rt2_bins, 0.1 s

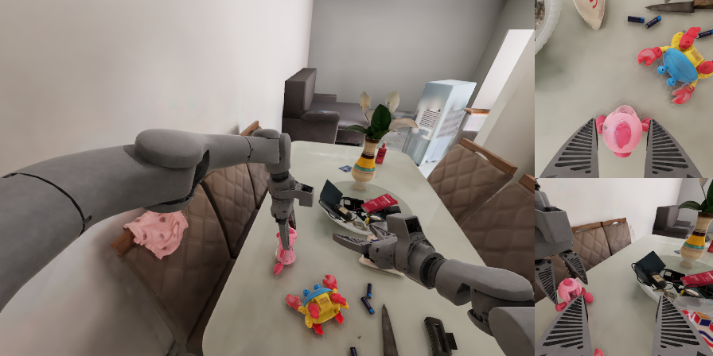R 518 -244 213, 85 26 -45, 29 -96 0, 119. L 585 -62 124, -6 -17 -98, -94 33 0, 87. Base. Camera 52 23 691, 85 -1 -52, 0 -100 1

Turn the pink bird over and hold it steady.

0 128 128 128 128 128 128 2 129 130 125 129 128 128 157 128 128 128
